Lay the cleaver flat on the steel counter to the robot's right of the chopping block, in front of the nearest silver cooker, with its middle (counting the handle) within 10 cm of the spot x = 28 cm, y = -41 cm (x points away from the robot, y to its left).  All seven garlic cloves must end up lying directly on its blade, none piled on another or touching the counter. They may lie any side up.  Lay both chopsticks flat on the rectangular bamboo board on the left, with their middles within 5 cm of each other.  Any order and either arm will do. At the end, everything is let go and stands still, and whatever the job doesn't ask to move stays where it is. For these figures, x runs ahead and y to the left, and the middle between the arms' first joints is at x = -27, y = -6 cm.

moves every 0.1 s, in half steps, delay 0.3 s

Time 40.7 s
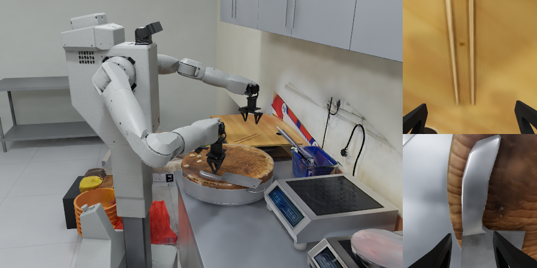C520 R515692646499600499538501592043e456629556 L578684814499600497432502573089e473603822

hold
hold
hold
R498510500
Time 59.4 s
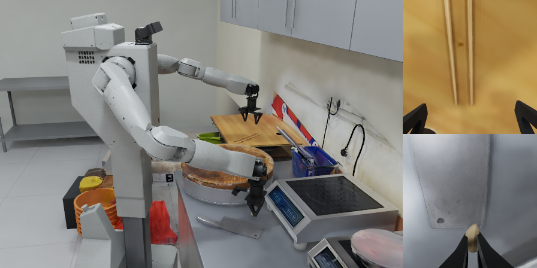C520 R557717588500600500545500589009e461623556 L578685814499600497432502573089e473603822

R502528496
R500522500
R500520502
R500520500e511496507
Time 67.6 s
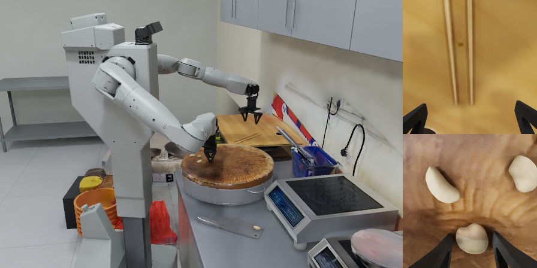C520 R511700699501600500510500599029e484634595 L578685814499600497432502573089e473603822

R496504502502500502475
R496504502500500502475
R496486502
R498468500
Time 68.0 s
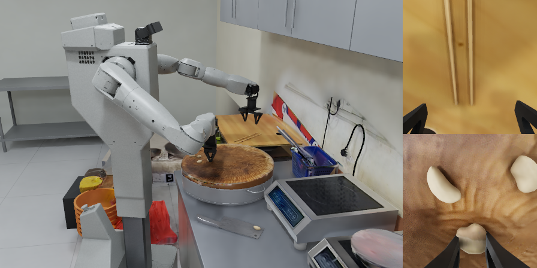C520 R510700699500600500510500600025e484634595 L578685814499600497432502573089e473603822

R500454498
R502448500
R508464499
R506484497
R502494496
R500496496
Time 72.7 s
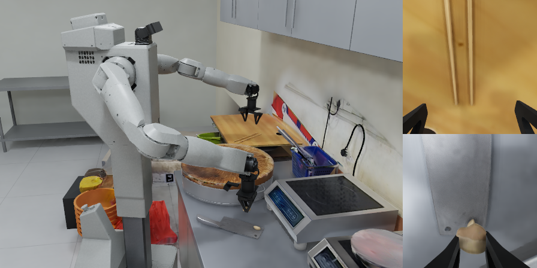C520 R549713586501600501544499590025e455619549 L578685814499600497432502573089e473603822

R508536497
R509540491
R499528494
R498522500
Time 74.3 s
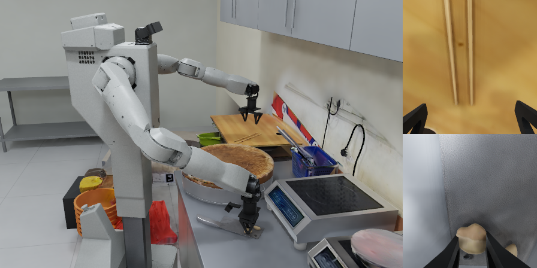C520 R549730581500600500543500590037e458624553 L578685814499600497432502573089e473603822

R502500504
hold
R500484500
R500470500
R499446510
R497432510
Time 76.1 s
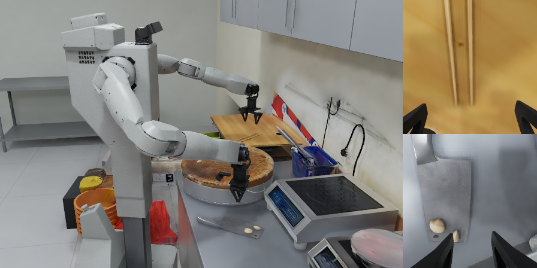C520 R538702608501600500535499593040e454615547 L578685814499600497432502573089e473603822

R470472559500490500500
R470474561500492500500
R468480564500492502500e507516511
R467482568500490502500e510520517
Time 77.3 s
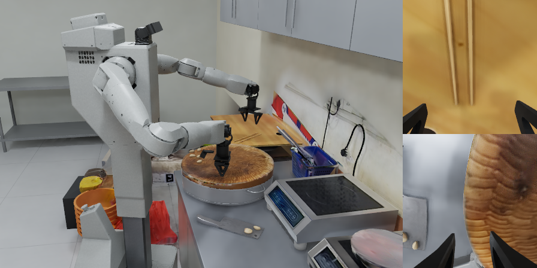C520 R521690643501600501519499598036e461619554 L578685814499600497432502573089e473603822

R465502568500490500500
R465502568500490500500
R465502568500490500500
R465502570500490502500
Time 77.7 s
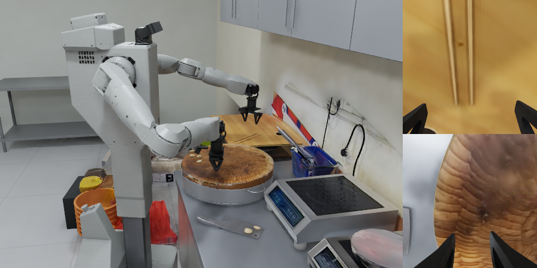C520 R516690654501600501514499599036e465622559 L578685814499600497432502573089e473603822

R465502568498490500500
R465500570500490500500
R463500570500488500495
R465500568500490500495e533510547
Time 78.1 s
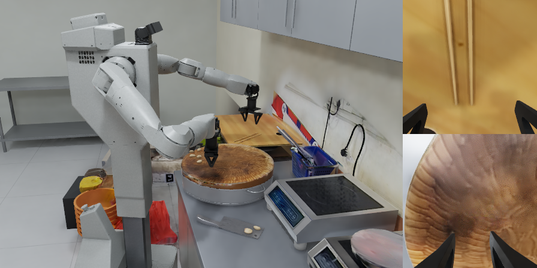C520 R509690669501600500507500600036e471627567 L578685814499600497432502573089e473603822

R465500570500490500500e533508551
R467498570500488500500
R471494569500490500500
R469496570500490500500
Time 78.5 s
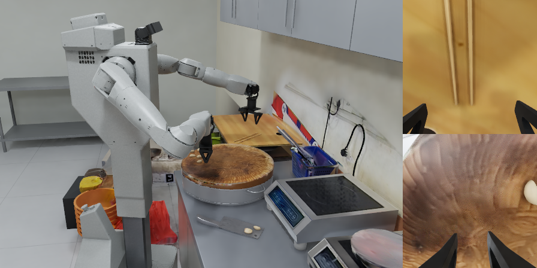C520 R502692680499600500501500600031e475629575 L578685814499600497432502573089e473603822

R467500568500492500500
R469500566500494498500
R467502566
R465504566500496500500
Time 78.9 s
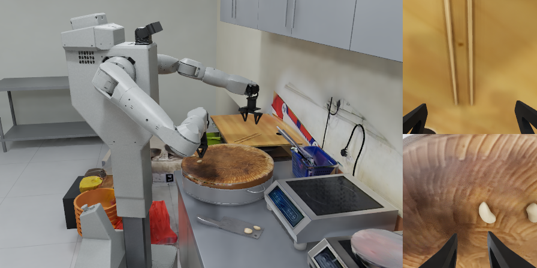C520 R496690695500600501495499600031e481633587 L578685814499600497432502573089e473603822

R476502543e518500540
R482504536e518496534
R486502536
R489500533
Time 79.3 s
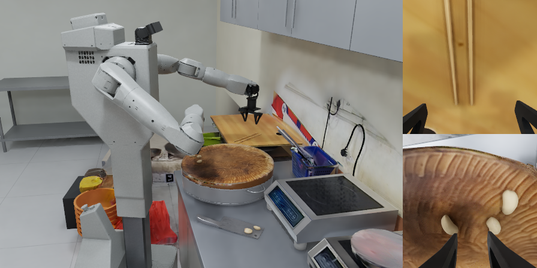C520 R490690705500600501492499600031e483635595 L578685814499600497432502573089e473603822

R490502523
R488504521
R490510515
R491512513
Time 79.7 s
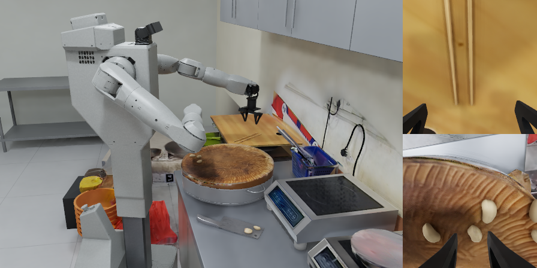C520 R488690710501600501493499600031e485635601 L578685814499600497432502573089e473603822

R491512511
R493508511
R497510506
R498516502
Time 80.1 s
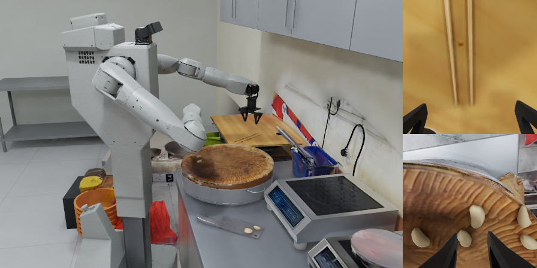C520 R487691713500600501493499600031e486636604 L578685814499600497432502573089e473603822

R500516498
R498510500
R498504500
hold
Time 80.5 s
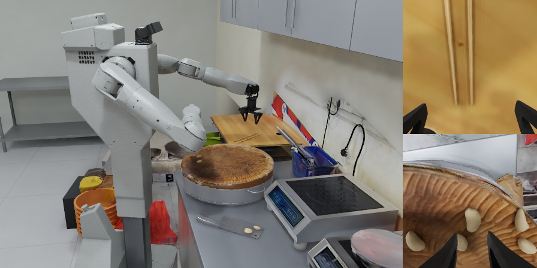C520 R487693714501600501493500600031e485637605 L578685814499600497432502573089e473603822

hold
R498510500
R496516502
R494524501
R494530503
R498528500
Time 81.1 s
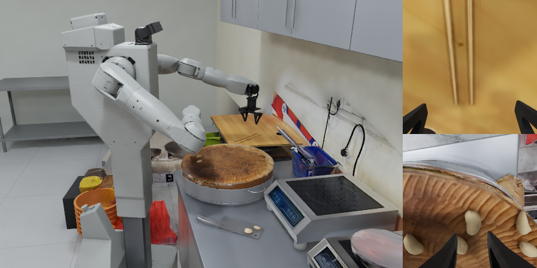C520 R486695714501600500493500600031e485638605 L578685814499600497432502573089e473603822

R498524500
R500514500e484520502
R500510500e484520502
R496508500498500502469
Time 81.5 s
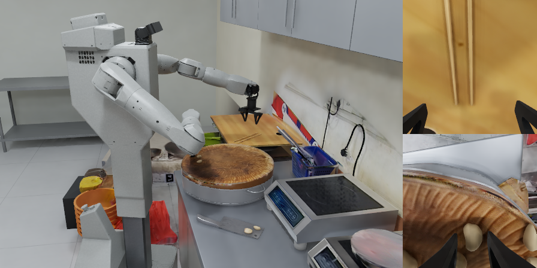C520 R486700714501600500494500600031e483640605 L578685814499600497432502573089e473603822

R496506498498498502469
R498504502500500502482
R498506502502500502489
R496506502502500502489
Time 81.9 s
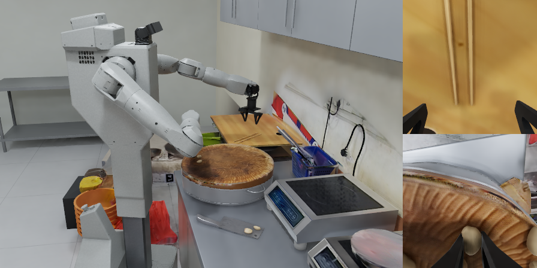C520 R486700713501600499493501600012e482642606 L578685814499600497432502573089e473603822

R496506502502500502489
R496486504
R496468504
R498458500
R502452500
R504470500
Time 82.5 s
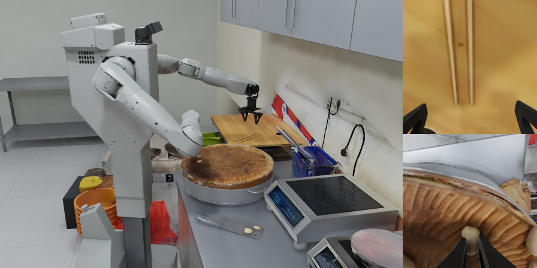C520 R485698714499600500492500600012e483641606 L578685814499600497432502573089e473603822

R500488500
hold
hold
hold
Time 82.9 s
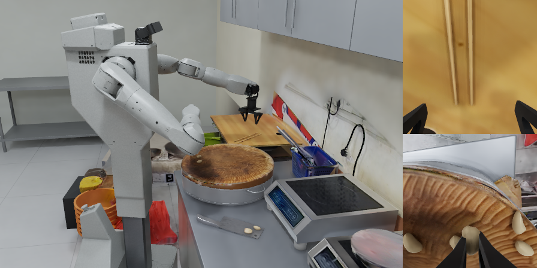C520 R486692714501600501492499600012e484639605 L578685814499600497432502573089e473603822

hold
R507500485
R511500473
R521500454
R531502434
R537500426
R537498428500504498490
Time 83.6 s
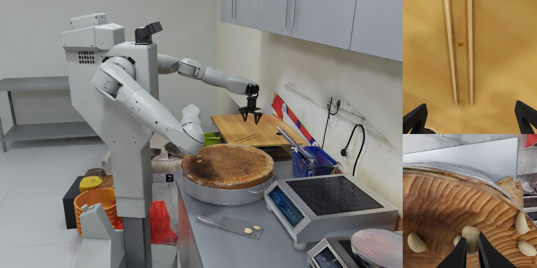C520 R486693711499600501492499600012e483638601 L578685814499600497432502573089e473603822

R535496432
R533498432500504500490
R535496432
R535498432500504498490
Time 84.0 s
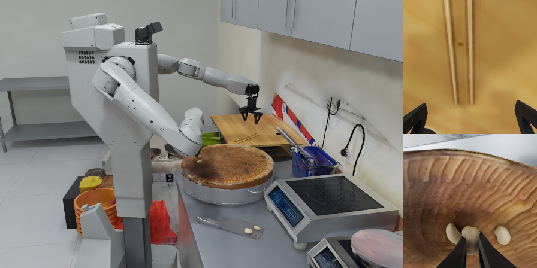C520 R493693697500600500493500600012e481635590 L578685814499600497432502573089e473603822

R535498430500506498490
R535496430
R535496430500504500490
R535496432502504500490
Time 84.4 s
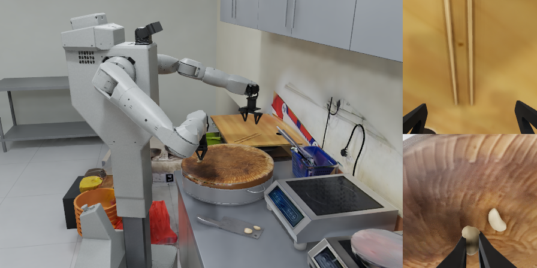C520 R499693684500600500496500600012e477631579 L578685814499600497432502573089e473603822

R533498432502504500490
R533498428500506498490
R535498428
R535498430500504500490e466490459
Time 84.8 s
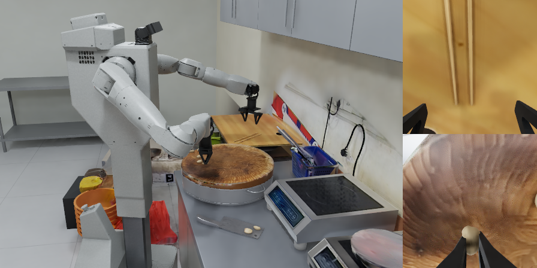C520 R505693671500600500497500600012e472626569 L578685814499600497432502573089e473603822

R537496432e466490461
R535500430500506500490
R525506429
R529502429500506500490
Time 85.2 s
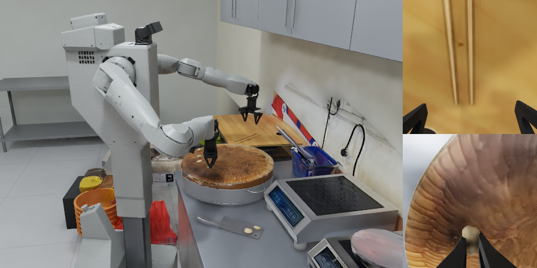C520 R513691658501600500500500600012e467623560 L578685814499600497432502573089e473603822

R533502428
R537500430500506498490
R537504430
R535506430500504498490
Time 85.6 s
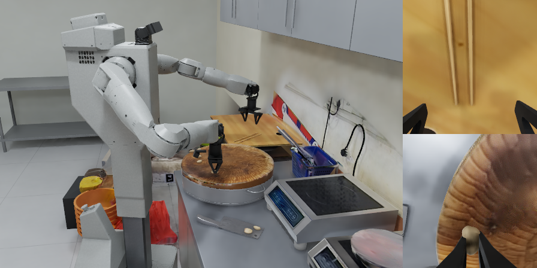C520 R516693645499600500502500600012e461620554 L578685814499600497432502573089e473603822

R533512430
R533516430498506498490
R533522432
R533526434500504500490
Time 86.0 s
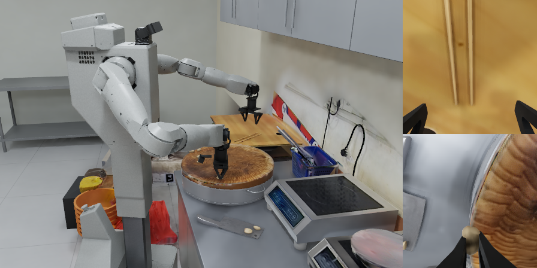C520 R522695633499600501505499600012e457617550 L578685814499600497432502573089e473603822

R530530437
R530534437500504498490
R526536439500504500490
R524538439498504500490
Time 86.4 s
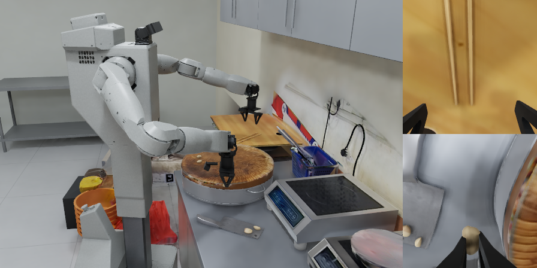C520 R530700619500600501508499600012e454616547 L578685814499600497432502573089e473603822

R526540441
R524544445
R521550450
R519552452
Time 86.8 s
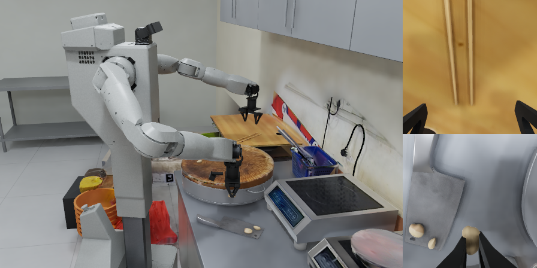C520 R535708608501600500510500600012e453617547 L578685814499600497432502573089e473603822

R509532471
R505532487e511500507
R506536495e513502509
R511536489
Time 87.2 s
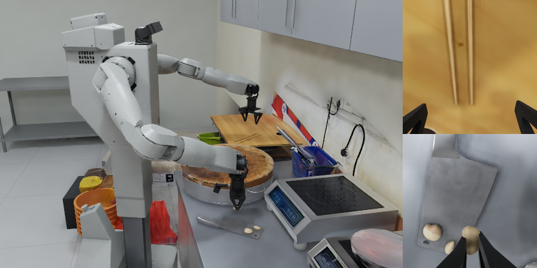C520 R538715598501600499512501599012e452619547 L578685814499600497432502573089e473603822

R515514490
R506516497
R502518500
R502520502
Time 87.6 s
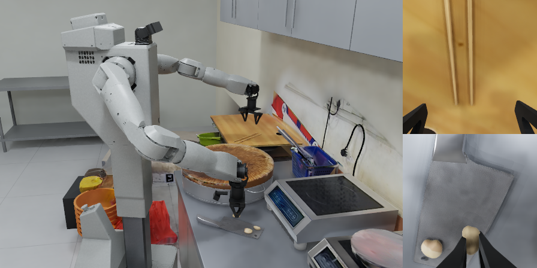C520 R538722597500600499511501599012e454620549 L578685814499600497432502573089e473603822

R500520502
R500516502
R500514502
R502514502
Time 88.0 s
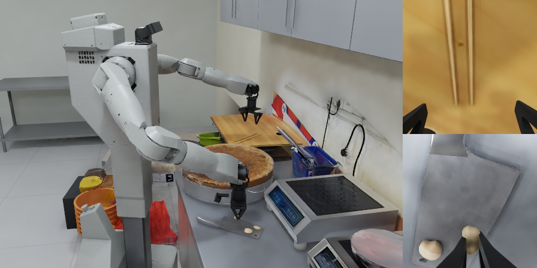C520 R539725597500600500510500599012e454621550 L578685814499600497432502573089e473603822

R502514502
R500508502500500500517
R500502502500500500517
R500500500500500500514
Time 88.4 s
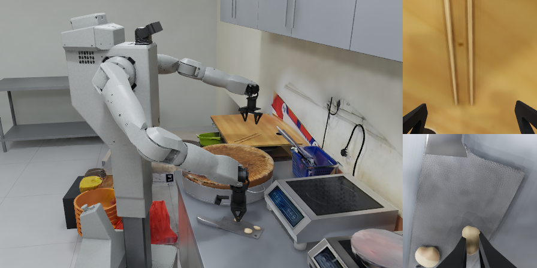C520 R539727597500600500510500599012e455622550 L578685814499600497432502573089e473603822

hold
hold
hold
R500484500
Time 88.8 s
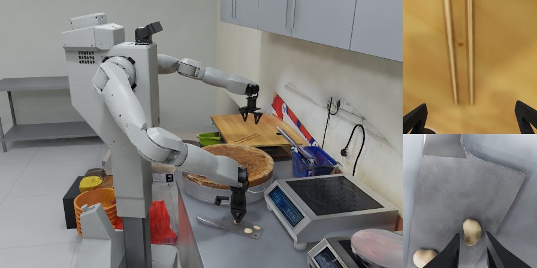C520 R539728597500600500510500599027e455622551 L578685814499600497432502573089e473603822

R500470500
R497448508
R499430512
R498424520
R493430529502498498500
